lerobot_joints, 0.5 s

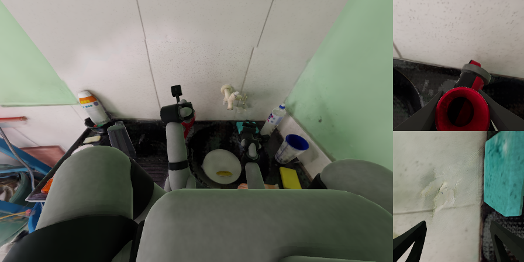R joints 23 0 1 -113 83 -7 9, 580 -236 104, 97 -22 -14, -14 1 -99, 74. L joints 12 -15 -11 -137 0 75 15, 573 120 222, 83 -2 -56, 10 -98 18, 39. Torso joints 682. Base. Camera 63 59 609, 69 -1 -73, 0 -100 1
{"right_j1.pos": 23.1, "right_j2.pos": -0.3, "right_j3.pos": 1.2, "right_j4.pos": -113.3, "right_j5.pos": 82.8, "right_j6.pos": -7.0, "right_j7.pos": 9.1, "right_grip.pos": 83, "left_j1.pos": 11.6, "left_j2.pos": -15.2, "left_j3.pos": -10.6, "left_j4.pos": -137.3, "left_j5.pos": -0.3, "left_j6.pos": 75.2, "left_j7.pos": 14.6, "left_grip.pos": 43, "t1.pos": 682.4, "forward.pos": 0.0, "left.pos": 0.0, "turn_left.pos": 0.0}

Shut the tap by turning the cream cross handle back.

{"right_j1.pos": 24.8, "right_j2.pos": 8.7, "right_j3.pos": 6.0, "right_j4.pos": -118.3, "right_j5.pos": 96.2, "right_j6.pos": 10.1, "right_j7.pos": 0.1, "right_grip.pos": 85, "left_j1.pos": 11.6, "left_j2.pos": -15.2, "left_j3.pos": -10.6, "left_j4.pos": -137.3, "left_j5.pos": -0.3, "left_j6.pos": 75.2, "left_j7.pos": 14.6, "left_grip.pos": 0, "t1.pos": 682.4, "forward.pos": 0.0, "left.pos": 0.0, "turn_left.pos": 0.0}
